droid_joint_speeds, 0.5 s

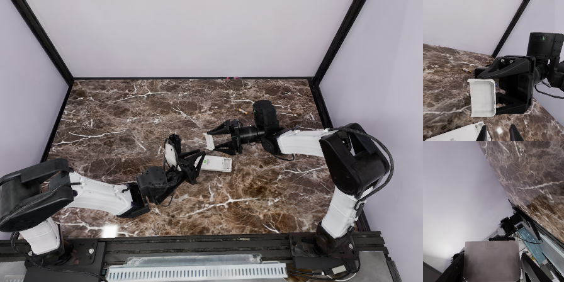R joints 32 108 55 26 -63 97, 309 -62 155, -6 98 -20, -51 -20 -84, 54. L joints -68 108 42 61 -25 -31, 250 -20 171, 73 -68 -7, -56 -65 50, 23. Camera -114 -30 838, 52 -3 -85, -3 -100 2

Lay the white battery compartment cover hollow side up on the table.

[0.00, 0.00, 0.00, 0.00, 0.00, 0.00, 0.58, 0.00, 0.00, 0.00, 0.00, 0.00, 0.00, 0.77]
